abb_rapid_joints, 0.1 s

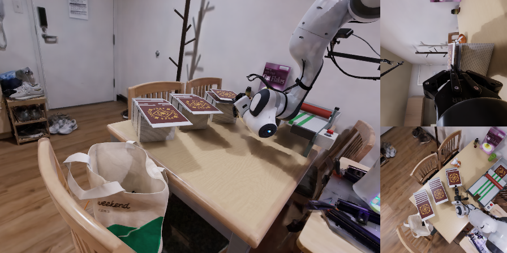R joints 10 35 -2 -131 -134 102 82, 645 -90 153, 81 -59 0, 0 0 -100, 4. Camera 152 821 439, 58 -70 -42, -71 -68 15
MoveAbsJ [10.2,34.6,-2.3,-130.6,-134.2,101.6,81.8], vmax, fine, tool0;
g_MoveTo 3.9;

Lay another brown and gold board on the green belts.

MoveAbsJ [12.2,32.1,-1.3,-133.9,-124.2,98.5,80.7], vmax, fine, tool0;
g_MoveTo 0.0;
